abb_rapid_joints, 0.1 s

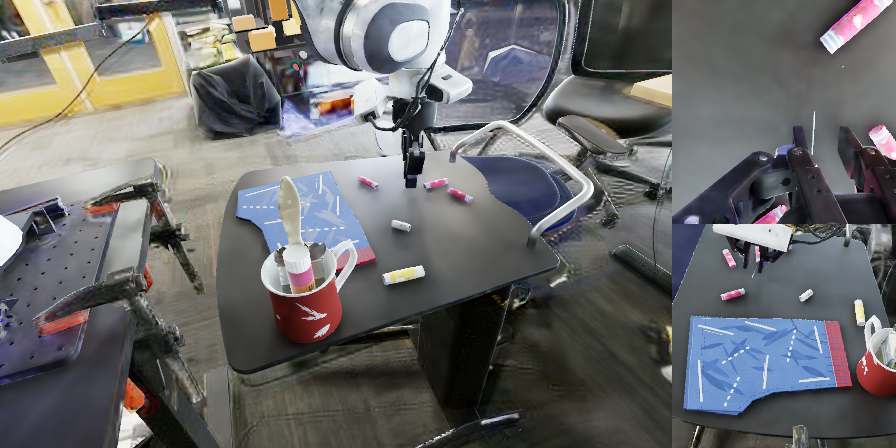R joints 1 58 10 -92 -15 149 39, 650 129 25, -1 0 -100, 33 94 0, 28. Camera 355 -441 414, 18 77 -61, 95 -30 -9
MoveAbsJ [1.4,57.6,9.9,-91.8,-15.3,148.8,38.9], vmax, fine, tool0;
g_MoveTo 27.9;

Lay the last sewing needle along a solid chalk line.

MoveAbsJ [1.5,57.6,9.6,-91.7,-15.3,148.7,38.9], vmax, fine, tool0;
g_MoveTo 27.8;
